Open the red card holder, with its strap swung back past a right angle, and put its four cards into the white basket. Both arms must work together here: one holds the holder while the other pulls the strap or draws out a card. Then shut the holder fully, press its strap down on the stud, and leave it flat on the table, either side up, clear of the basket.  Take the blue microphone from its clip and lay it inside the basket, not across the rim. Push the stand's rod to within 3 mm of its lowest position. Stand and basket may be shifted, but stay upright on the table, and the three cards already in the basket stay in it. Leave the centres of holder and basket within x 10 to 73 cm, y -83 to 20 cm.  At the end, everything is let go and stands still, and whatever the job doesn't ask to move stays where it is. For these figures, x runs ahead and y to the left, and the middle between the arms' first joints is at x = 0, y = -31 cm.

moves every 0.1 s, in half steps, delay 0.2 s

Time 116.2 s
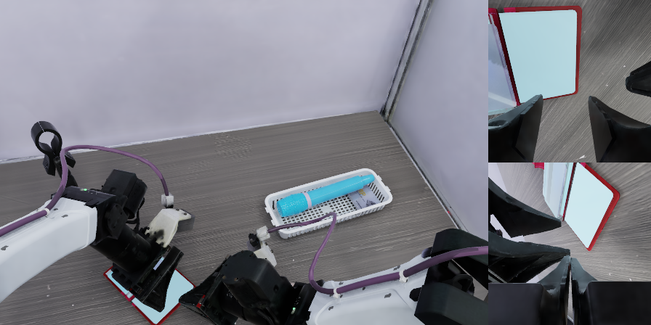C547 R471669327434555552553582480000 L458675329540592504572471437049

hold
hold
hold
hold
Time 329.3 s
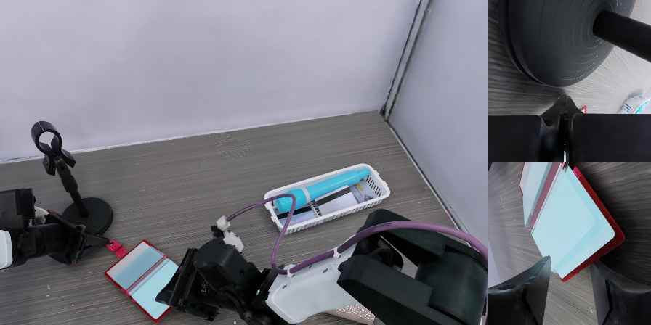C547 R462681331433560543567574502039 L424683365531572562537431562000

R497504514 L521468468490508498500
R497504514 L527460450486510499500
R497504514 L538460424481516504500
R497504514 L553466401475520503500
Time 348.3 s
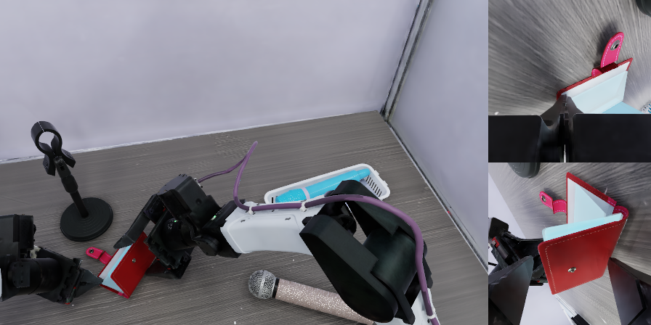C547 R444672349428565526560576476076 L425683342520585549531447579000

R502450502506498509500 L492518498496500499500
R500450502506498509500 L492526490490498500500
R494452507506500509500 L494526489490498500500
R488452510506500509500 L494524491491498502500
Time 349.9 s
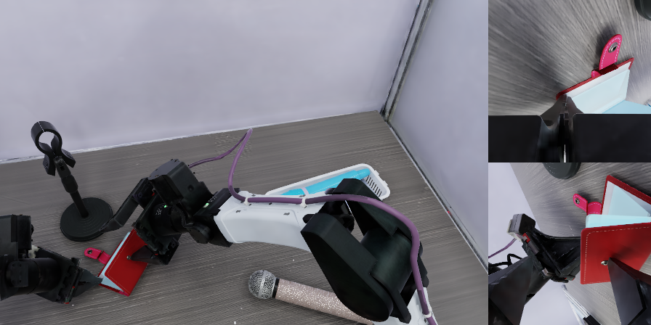C547 R438665352425560527556580478076 L425684343521584549531446579000

R491514504 L497524485489500502500
R491514504 L497524485489500502500
R493514503 L497524485489500502500
R496512501 L497524485489500502500
R498510500 L497524483489500502500
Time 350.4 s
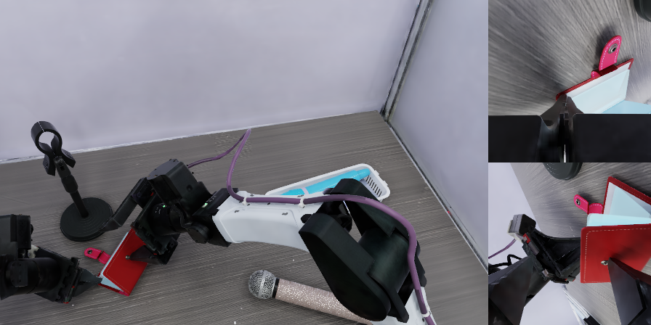C547 R437665352424559527555580478076 L425684343521584549530446579000

R500510498 L499524484489500502500
R503510496 L499524484489500502500
R503508496 L499524484489500502500
R505508497 L497524483489500502500
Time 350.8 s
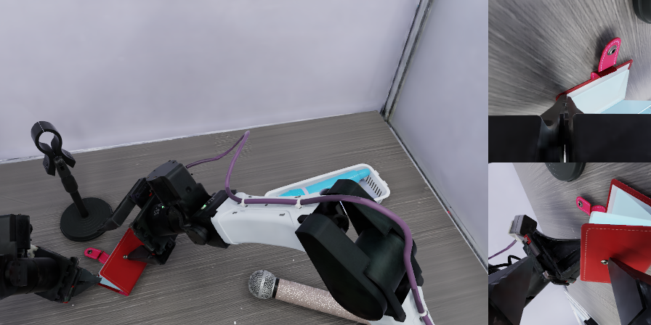C547 R437666352424558528554581479076 L424684343521584550530446579000

R505508497 L497524483489500502500
R505508497 L497524483489500502500
R505508497 L497524483489500502500
R505508497 L497524483489500502500
R505508497 L497524483489500502500
R505508497 L499524484489500502500
R505508497 L499524484489500502500
R505508497 L499524484489500502500
R505508497 L497524483489500502500
R505508497 L497524483489500502500
R505508497 L497524483489500502500
R503508496 L497524483489500502500
R505508497 L500508490494500501500
R505506497 L500490498500500500500
R503506496 L498472491
R503506496 L493452484
R502504498 L484448470502500498514
R499494504 L478444461507500497506
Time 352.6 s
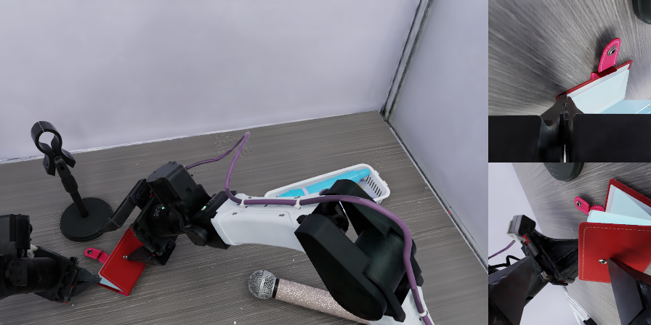C547 R437667352424559527555581479076 L424684343521585549530447579000

R498484510 L473446484524498493512
R498478512 L476452507538498485500
R498478512505500505500 L484454538551500480520
R496480511505500505500 L485448562562502478513
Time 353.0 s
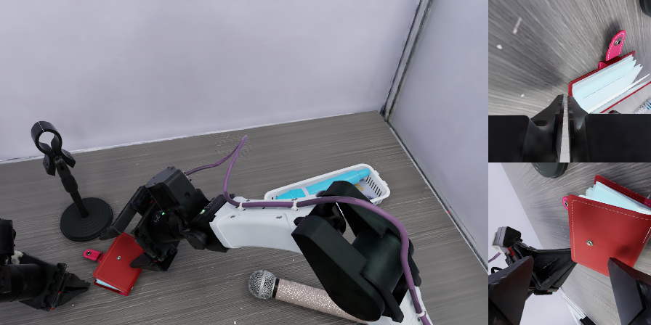C547 R437669350425561526557579477076 L420680337519585549529447580009

R494486509503500505492 L484438576570500480521
R494492509503500505492 L485438583572500478513
R494498509503500505484 L488444577570500478521
R492506509503500505489 L488442575568500479513
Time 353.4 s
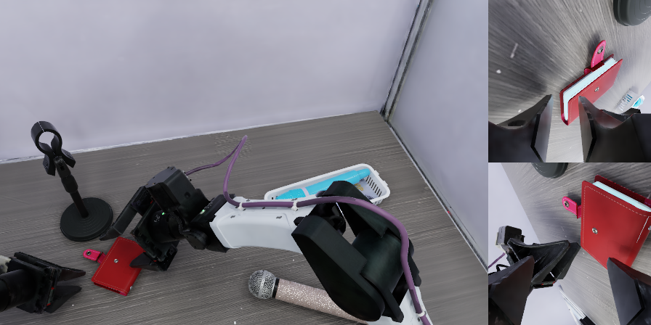C547 R437669350425561526557579478071 L417679341524572565523430568033

R494514509503500505482 L492446568559502484509
R496522507504500503488 L495458554545502489500
R501528506502500502481 L499470543532502492500
R505530503502500502488 L501480533524502495500
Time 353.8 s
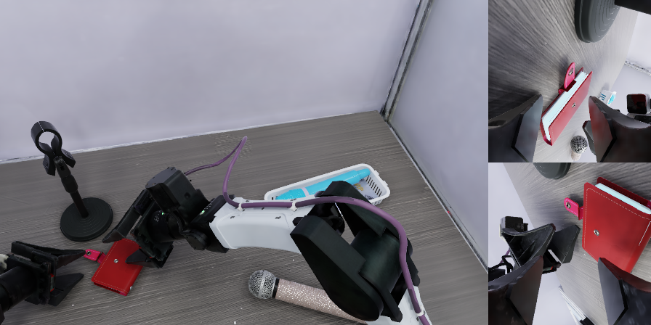C547 R437670351425560526556580478052 L416679349529553580515415551050

R508532502502500500480 L501488525517500497500
R510534502502500500487 L502494519513500499500
R510532502502500500480 L500494512508500500500
R512532502502500502488 L498494510506500499500
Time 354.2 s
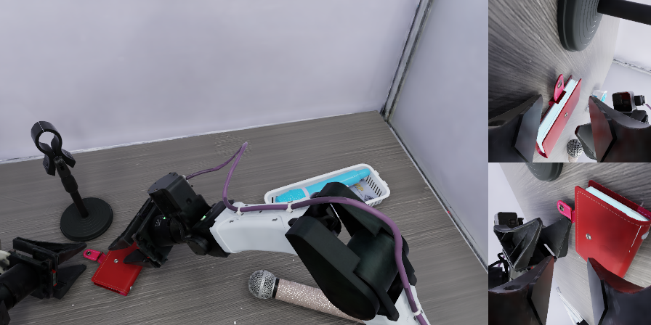C547 R437673351425560527556580479029 L416678353530545584513410543050

R511532504502500502484 L499494506
R511532504502500502491 L499494506
R509532506502500502489 L499494506
R509530506 L499494506
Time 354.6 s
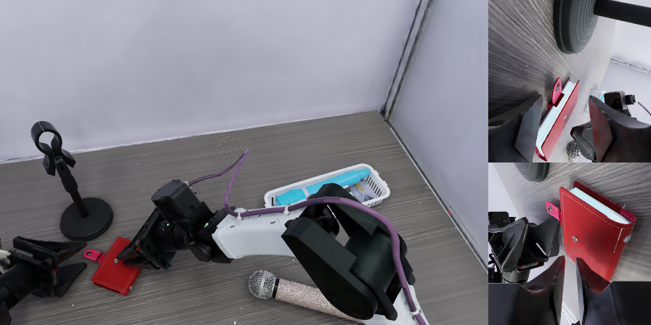C547 R439677350425560527556580479007 L416678353530543585513410541050

R509532504500500500500 L499496504
R509536504498500498500 L499494504
R514542501497500493500 L499496504
R519546498496502491500 L499496504
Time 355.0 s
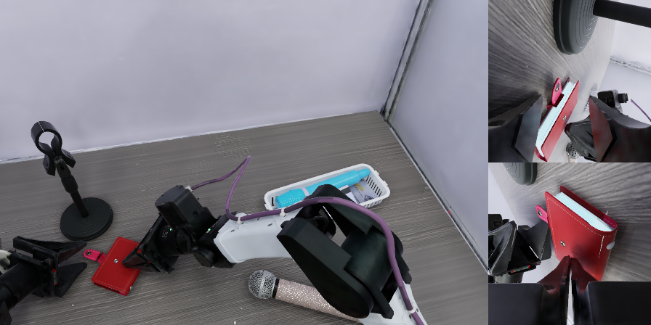C547 R439680350425560527557580479000 L416678353530542585513409540050

R524554495493502486500 L499496504
R526562493491502484500 L499496504
R528566492490502481500 L499496504
R529568490490502481500 L499496504
R531572490490502481500 L500496502
R533578489488502479500 L500496502
R535582487486502477500
R538588485487502475500 L500496502
R540590484485502474500
R540590484485502474500
R540590486485502474500
R540590486485502474500
R540590484485502474500
R540590484485502474500
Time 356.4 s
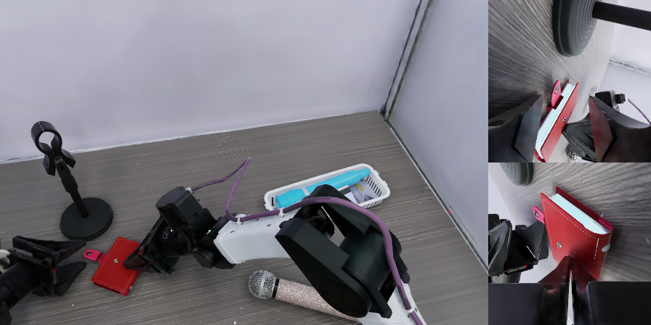C547 R439681350425560526556580479000 L416678354530542586513409540050

R540590484485502474500
R540590484485502474500
R540590486485502474500
R540590486485502474500 L502500502
R540590484485502474500 L504502503
R540590484485502474500 L505504505
R540590486485502474500 L507506506
R540590486485502474500 L505506505
R540590484485502474500 L504504503
R540590484485502474500 L504506501
R540590484487502475500 L504506501
R540590484485502474500 L504506501
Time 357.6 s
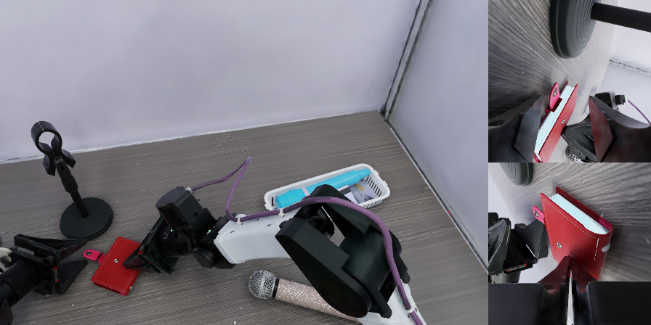C547 R439681350425560526556580479000 L416678355530542586513409540050

R540590484485502474500 L502506500
R540590486485502474500 L502506498
R540590484485502474500 L500506498
R540590484487502475500 L501506496
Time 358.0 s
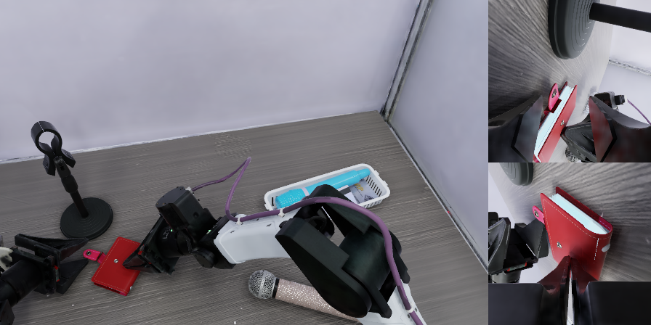C547 R439681350425560526556580479000 L416678355530541586513409539050

R540590484485502474500 L501506496
R540590484485502474500 L501504496
R540590484485502474500 L501504496
R540590484487502475500 L501504496
R540590486485502474500 L501506496
R540590486485502474500 L501504496
R540590484485502474500 L501504496
R540590484485502474500 L501504496
R540590484485502474500 L501504496
R540590484487502475500 L501504496
R540590484485502474500 L501504496
R540590484485502474500 L501504496
R540590484485502474500 L501504496
R540590484485502474500 L501504496
R540590484485502474500 L500504498
R540590484485502474500 L501504496
R540590484487502475500 L504504503
R540590484485502474500 L505504507
R540590486485502474500 L506504511
R540590484485502474500 L509504516
R540590484485502474500 L510504520
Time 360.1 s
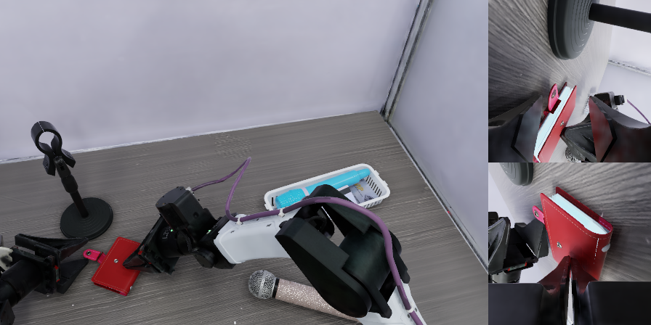C547 R439681350425560526556580479000 L416678355530541586513409539050

R540590484485502474500 L510504522
R540590486487502475500 L505504517
R540590484485502474500 L501504513
R540590484485502474500 L498504510
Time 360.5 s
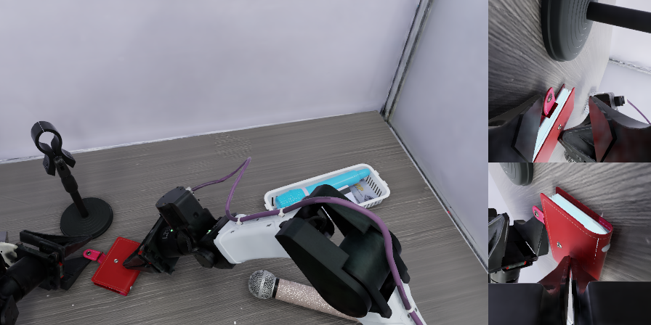C547 R439681350425560526556580479000 L418678357531541586513409539050

R540590484485502474500 L498504508
R540590484487502475500 L498504508
R540590484485502474500 L498504508
R540590484485502474500 L497504504
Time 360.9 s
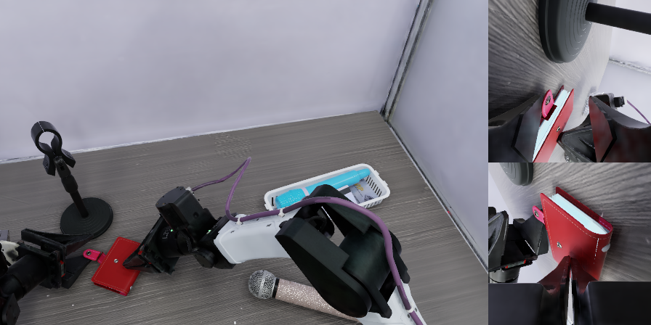C547 R439681350425560526556580479000 L418678358531541586513409539050

R540590484485502474500 L498504502
R540590484485502474500
R540590484485502474500
R540590486485502474500 L498490500
R540590484485502474500 L498478498
R540590484485502474500 L498468498
R540590484485502474500 L499458496
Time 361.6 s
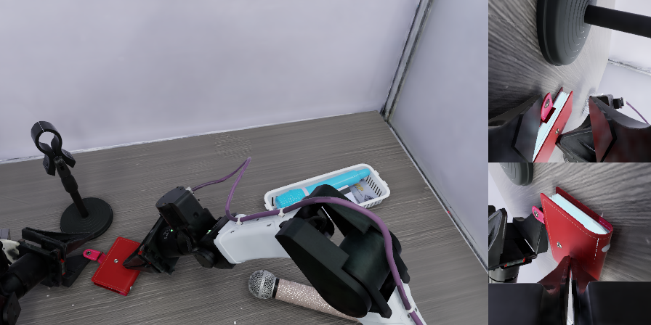C547 R439681350425560526556580479000 L418678359531541586513409539050

R540590484485502474500 L501454496
R540590484485502474500 L502448500
R540590484485502474500 L504442503510502502500
R540590484485502474500 L505436505514502503500
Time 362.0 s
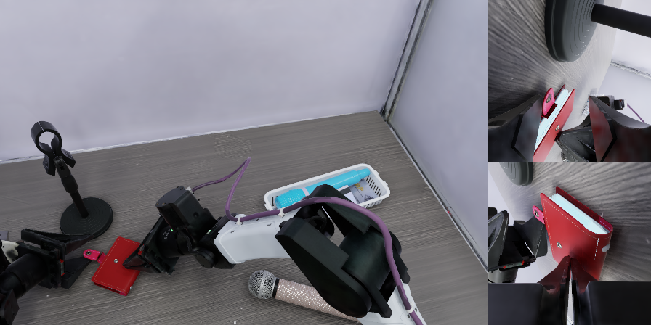C547 R439681350425560526556580479000 L418678357530546584512411545050

R540590484485502474500 L509430506516502503500
R540590486487502475500 L513424507518502504500
R540590484485502474500 L519422506520502502500
R540590484485502474500 L522422503520504502500
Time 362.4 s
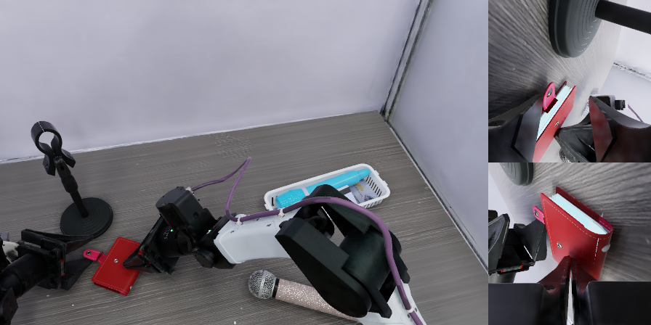C547 R439681350425560526556580479000 L419678356529549582511413548050

R540590484485502474500 L520426504522504501500
R540588484487502475500 L515430505520504500500
R540588484487502475500 L512434509523504499500
R540588486487504473500 L511436508521504498500
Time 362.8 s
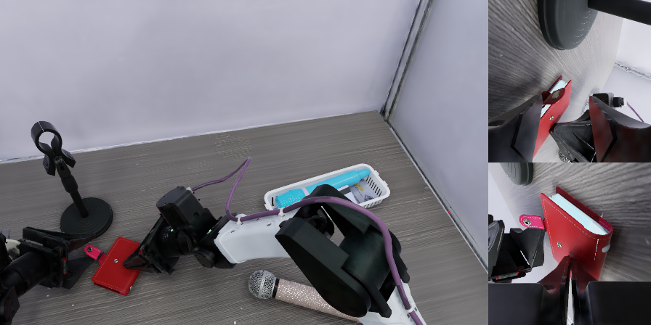C547 R439681350424560526556580479000 L420676356528550582513414549050

R540588484487504473500 L509438508521504498500
R540588484487504473500 L509438508521504498500
R540588484487504473500 L508440510521504498500
R540588484487504473500 L508450512518506500500
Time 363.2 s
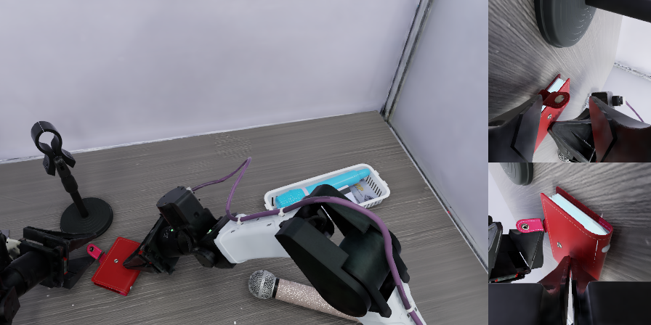C547 R439681350424560526556580479000 L421674355528550582512413548050

R540588484487504473500 L504468509515504499500
R540588484487504473500 L499492504506502499500
R540588484487504473500 L498502500
R540588484487504473500 L496508499
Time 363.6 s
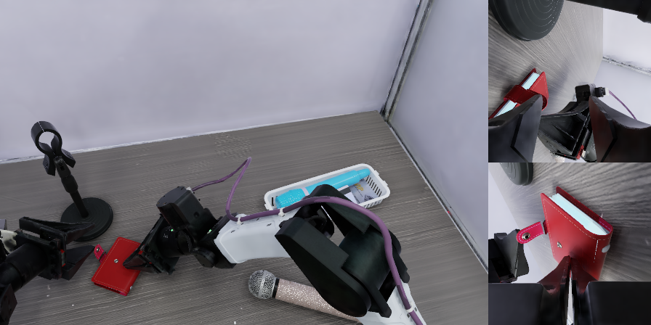C547 R439681350424560526556580479000 L422667357530542586513409540050

R540588484487504473500 L496512497
R540588484487504473500 L496512497
R540588484487504473500 L496512497
R540588484487504473500 L496512497
R540588484487504473500 L498510500
R540588484487504473500 L498510498
R540588484487504473500 L500510498
R540588484487504473500 L498510500
R540588484487504473500 L500508500
R540588484487504473500 L498506500
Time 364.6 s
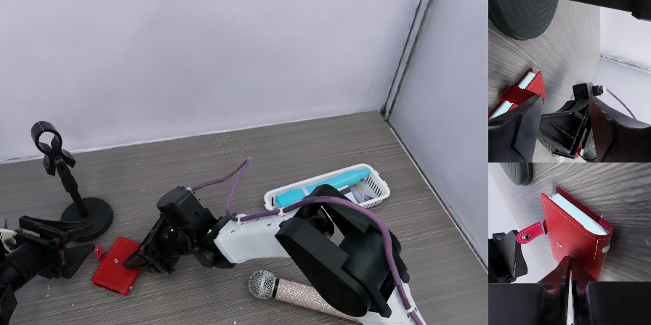C547 R439681350424560526556580479000 L422666357531541586512409539050

R540588484487504473500
R540588486487504473500
R540588484487504473500
R540588484487502473500 L513500495
R540588484487504473500 L526500491
R540588484487504473500 L535502487
R540588484487504473500 L543496489
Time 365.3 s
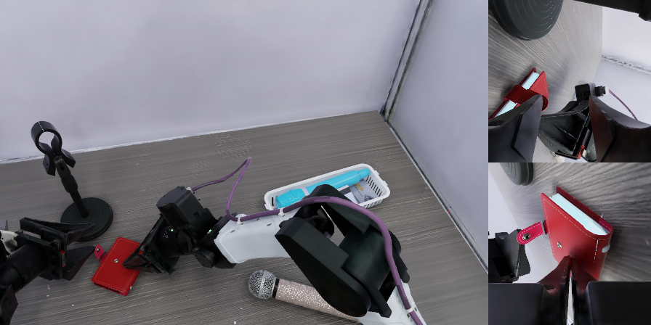C547 R439681350424560526556580479000 L422668356530542585512409541050

R540588484487504473500 L539492492
R540588484487504473500 L539492490
R538588483487504473500 L541498490
R538588483487504473500 L543504489
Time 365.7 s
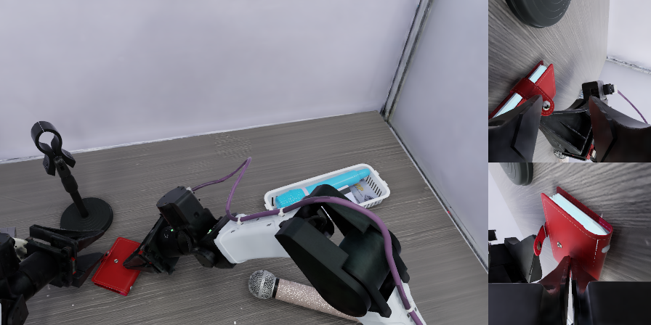C547 R439681350424560526556580479000 L426670355528543586513410541050

R540588484487504473500 L539508490501506496500
R540588484487504473500 L526510493
R540588484487504473500 L509512498500498498500
R540588484487504473500 L505518497498498500500
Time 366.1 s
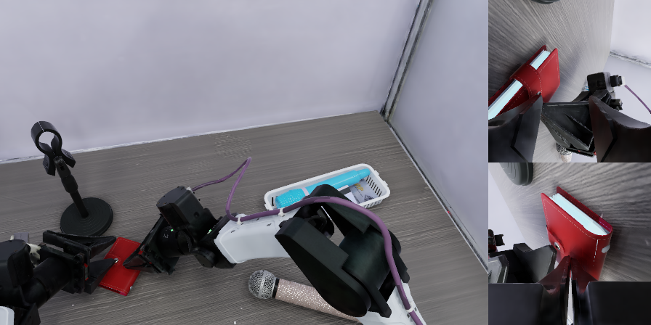C547 R439681350424560526556580479000 L432672352530544585514410542050

R540588484487504473500 L504530489490498498500
R540588484487504473500 L505542485484498499500
R540588484487504473500 L504552478478498499500
R540588484487504473500 L503558474476498499500
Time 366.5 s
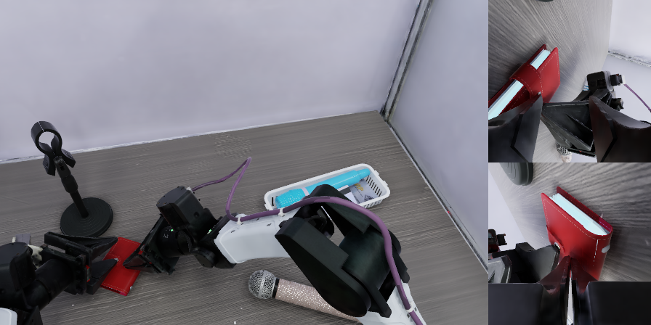C547 R439681350424560526556580479000 L432673352530542585513409540050

R540588484487504473500 L504564472471498500500
R540588484487504473500 L504564470471498500500
R540588484487504473500 L505570468469498500500
R540588484487504473500 L503576466467496499500
R540588484487504473500 L503580464465496501500
R540588484487504473500 L504586460463496500500
R540588484487504473500 L504588460461496500500
R540588484487504473500 L504588460461496500500
